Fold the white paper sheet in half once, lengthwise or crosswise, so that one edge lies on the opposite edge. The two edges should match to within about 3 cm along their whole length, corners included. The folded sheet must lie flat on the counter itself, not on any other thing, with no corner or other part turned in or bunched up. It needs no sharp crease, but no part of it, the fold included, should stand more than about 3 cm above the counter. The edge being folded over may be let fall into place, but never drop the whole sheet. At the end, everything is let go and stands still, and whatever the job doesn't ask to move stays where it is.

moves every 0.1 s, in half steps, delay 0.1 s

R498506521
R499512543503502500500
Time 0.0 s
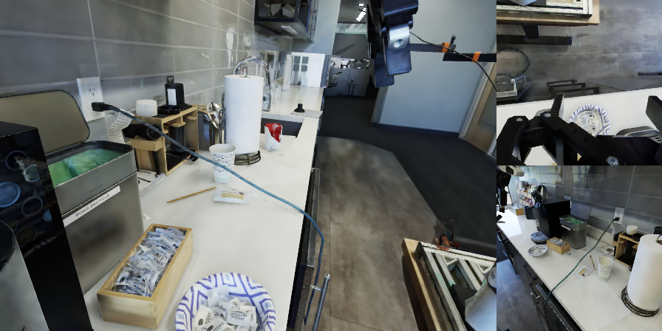C523 R540506325519594471465479409088e643447325

R496522582507504502495
R495532615508506504495
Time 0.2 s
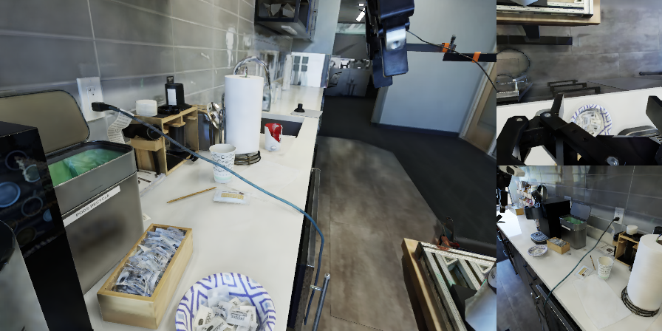C523 R540507327519594471464480409088e643447325

R494544648510506507492
R494552668510506507500
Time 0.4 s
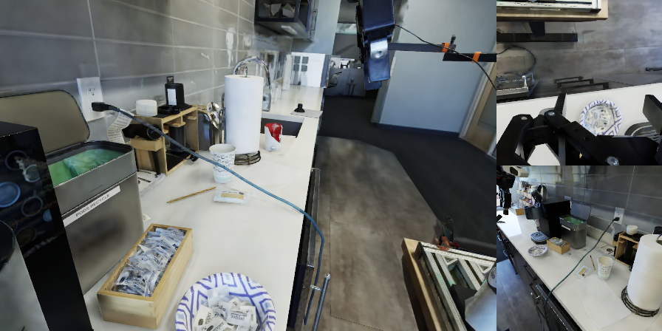C523 R539509335518595473462481409083e642446326

R494558678511506509491
R495560680513506508495
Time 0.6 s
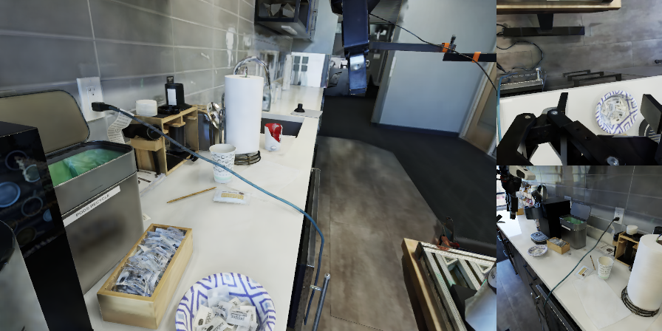C523 R539512348515596475460483410079e641446327

R495560680513506508492
R494560678514506505500
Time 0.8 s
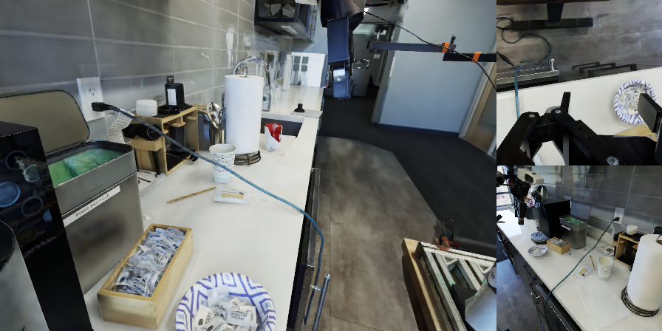C523 R538516361513597478458485411074e638446328

R494562678514506505493
R492562679514506505500
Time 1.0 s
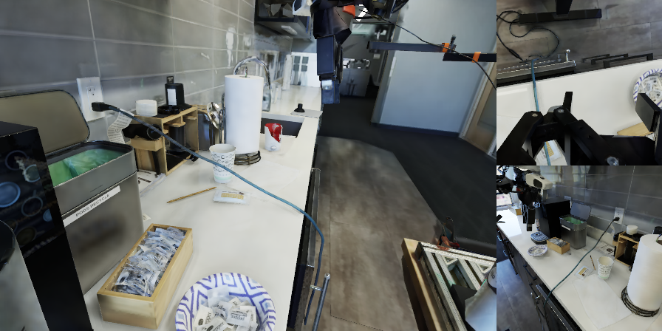C523 R538521374511597480456487411070e635445330

R491562680514504505492
R489560681514504505500
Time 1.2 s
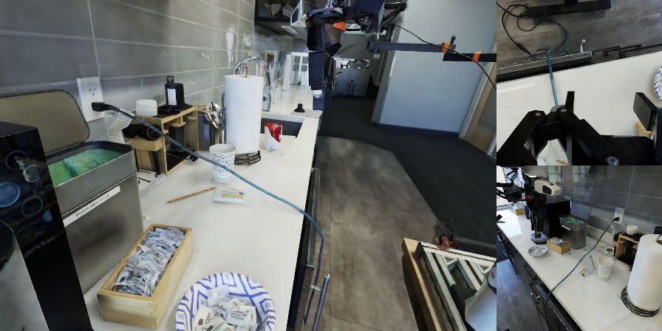C523 R538526386509598483454489412066e631445332

R487562683514504505492
R488564684514506505500
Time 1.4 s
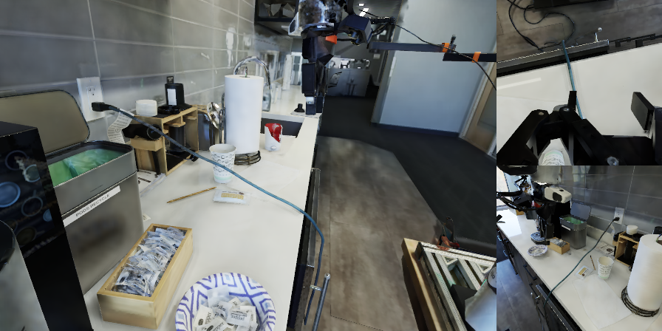C523 R537530399507599486452491413062e626445335

R488568684515506504492
R488570684515506504500
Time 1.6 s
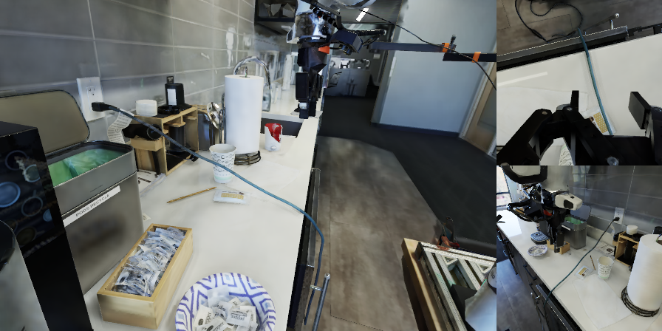C523 R537535412504599489450493414057e621445339

R487574683515504504493
R485576679514506505500
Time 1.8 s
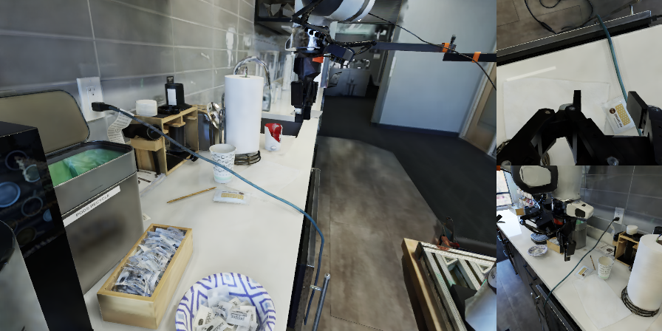C523 R537541425503600493448496415053e614447343

R484582678511504505494
R481586677509504506500
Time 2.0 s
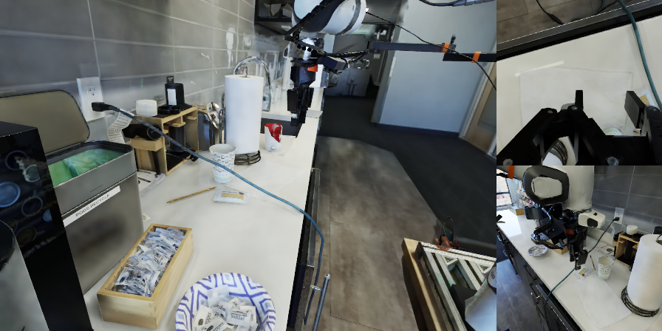C523 R537546437502600497446498416050e608449348

R483584666505502504500
R482580655
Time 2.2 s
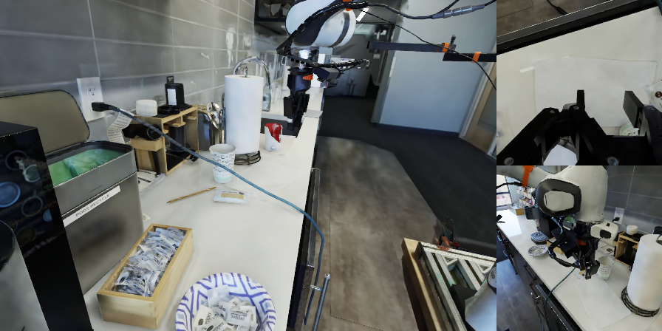C523 R537553449501600499444500417047e601452354

R482570632
R481560613
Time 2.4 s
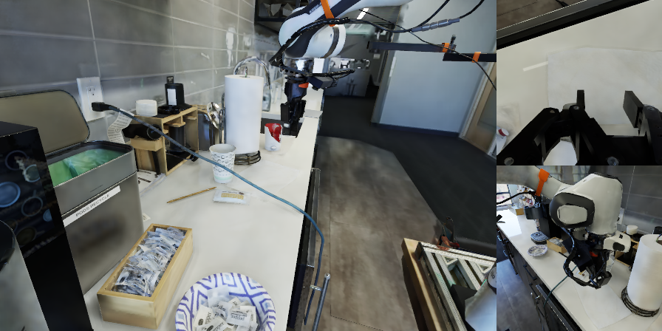C523 R536559459501600499443500418047e595457360

R483542585
R484528563
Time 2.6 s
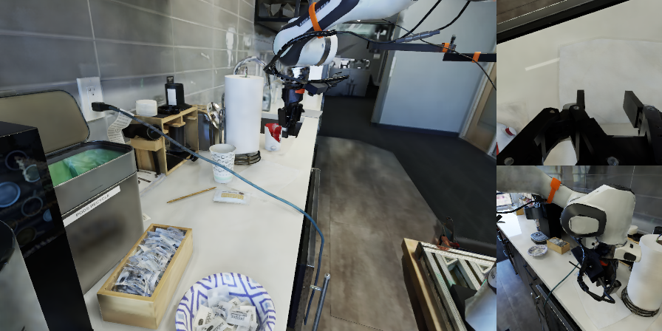C523 R536564466502600499443500418047e590462365

R487512539
R488502524
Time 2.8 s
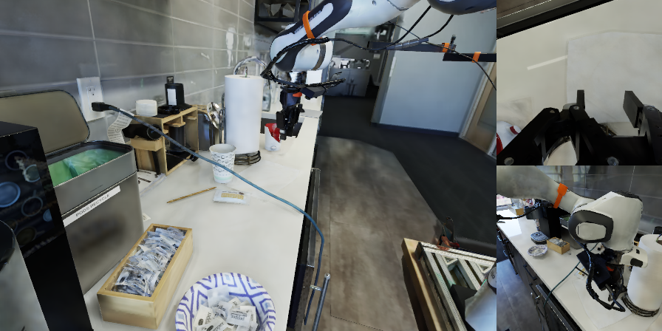C523 R535567470502600500443501418047e588465368

R489496513498496504500
R493494508498496504500
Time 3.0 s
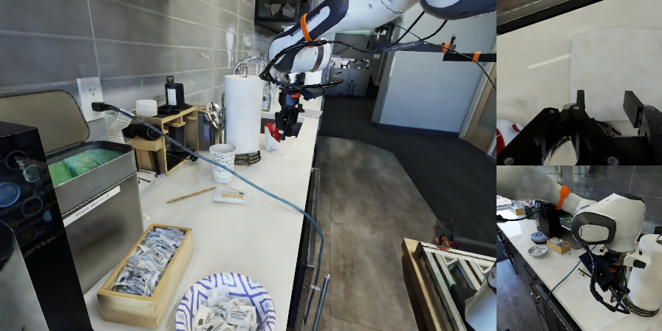C523 R535567472502600501444502417047e587466369

R495496504498496504500
R497498502
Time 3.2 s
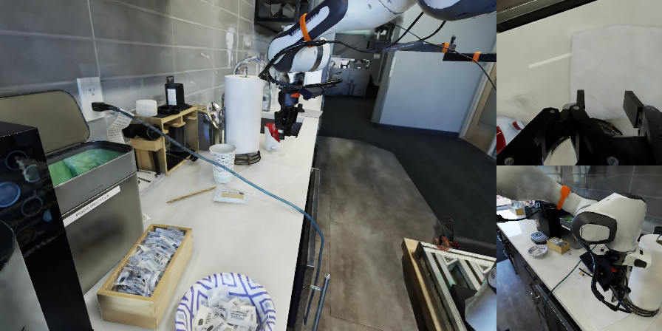C523 R534567472502600501444502417047e587466369

hold
hold
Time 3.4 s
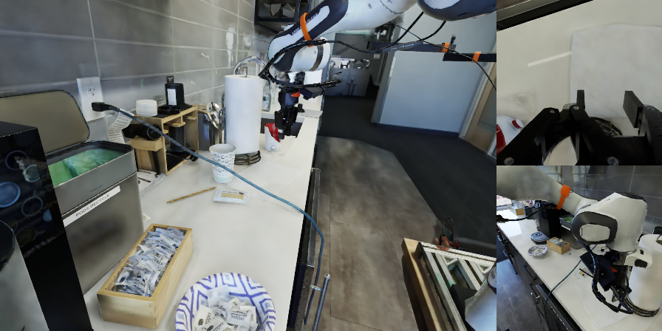C523 R534567472501600501444501417047e587467370

hold
hold
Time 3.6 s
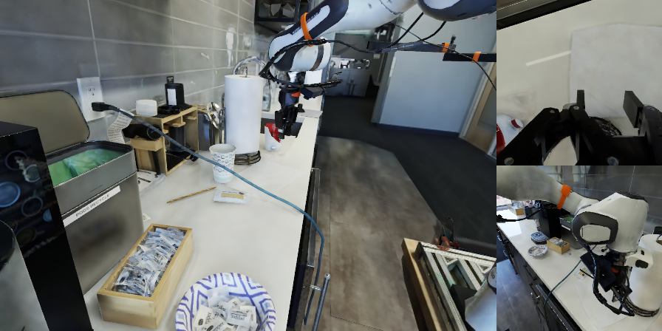C523 R534566473500600500445500417047e587467370

hold
hold
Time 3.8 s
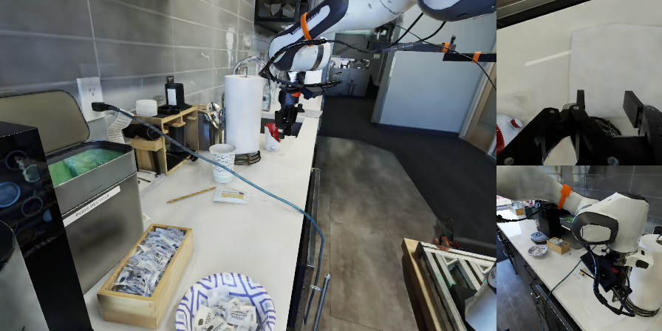C523 R534567473500600500445500416047e587467370

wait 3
R509516506500502500500
R515534511500504500500
R527570520500508500500
R532600526503512500500
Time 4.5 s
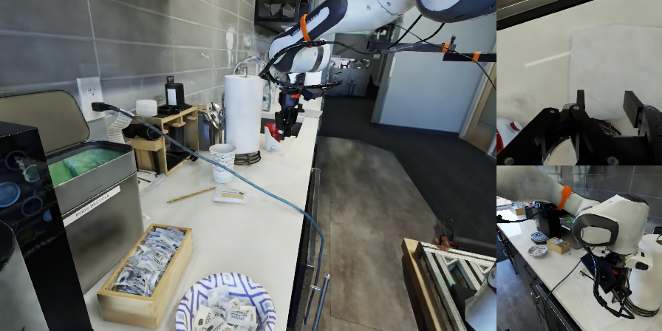C523 R535569473501600499444499417047e587468371

R530622528503512500500
R525634524503512500500
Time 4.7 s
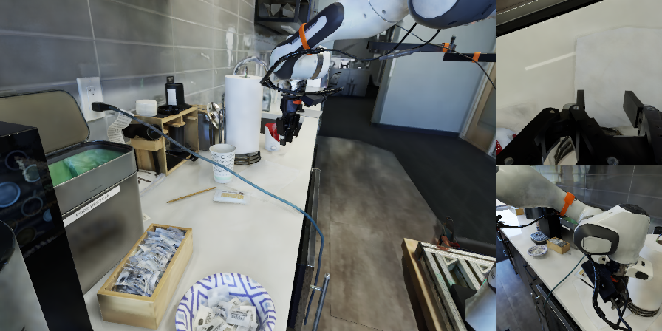C523 R537575475501600498442499419047e586470373

R516618515503508500500
R508596511504504502500
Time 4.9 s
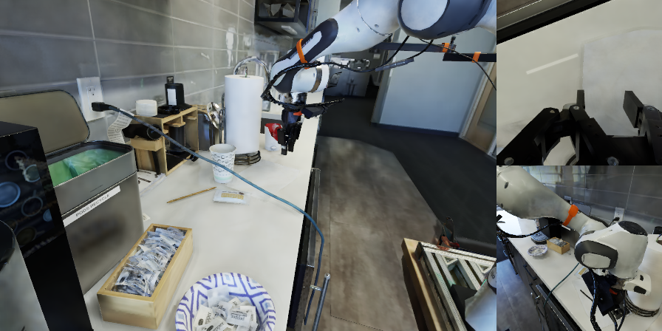C523 R540585476501600498439499421047e584474376

R503566508
R499544506505500504500
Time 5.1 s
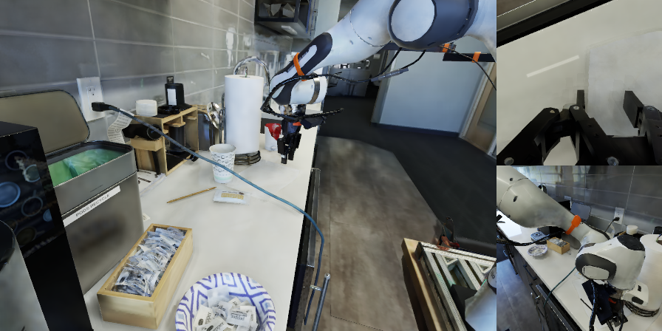C523 R541593477502600497438499421047e582477378

R498524504505500504500
R498516504
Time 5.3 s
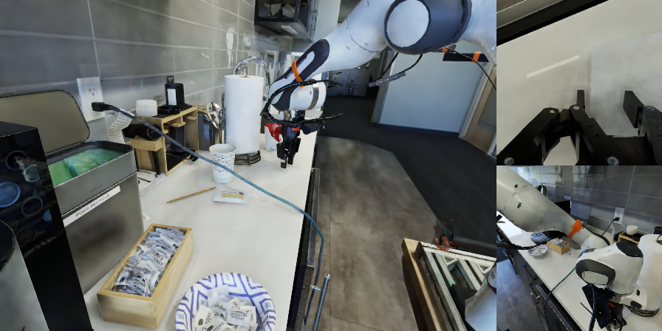C523 R541597477501600497438499421047e582479379

R500508503
R500504503
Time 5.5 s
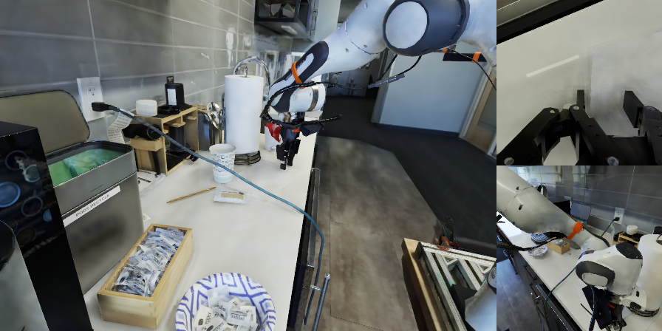C523 R540598477501600498438499421047e582479379

R500502503504500502460
R500502503504500502460
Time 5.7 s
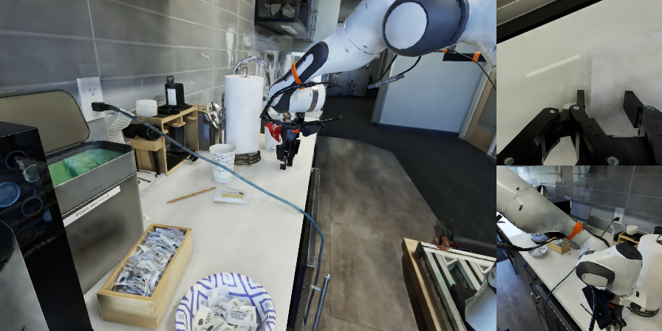C523 R540598477501600498438499422046e581479380

R501500502504500502460
R501500502504500502465
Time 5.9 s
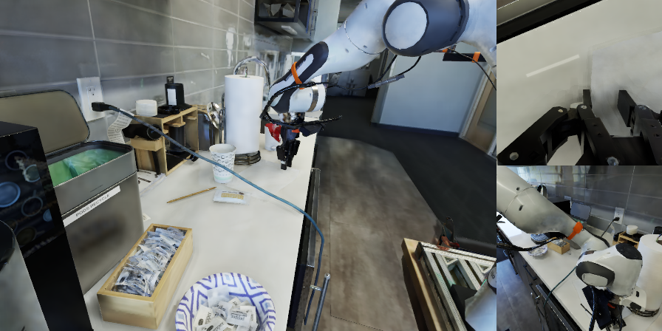C523 R540598477501600498438499422030e581479380

R503502500504500502475
R504502499503500500484
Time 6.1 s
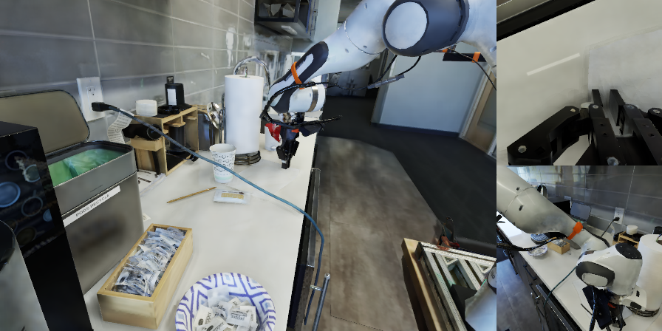C523 R540598478500600499438499422012e581479380

R502502493500500500491
R502500493500500500491
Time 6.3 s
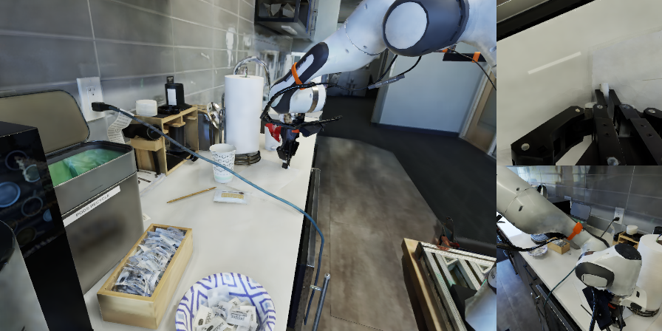C523 R540598478500600500438500422009e582479380

R502500493500500500491
R502500493
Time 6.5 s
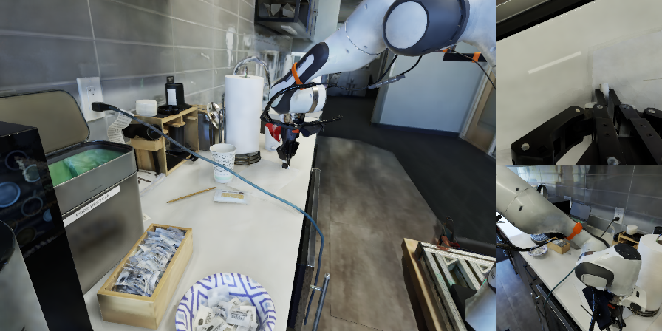C523 R540598478500600500438500422009e582479379

R502500493
R502500493
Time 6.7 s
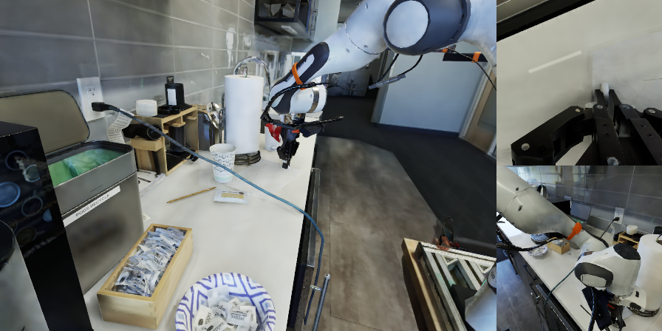C523 R540598478500600500438500422009e582479379

R501500494
R501500494
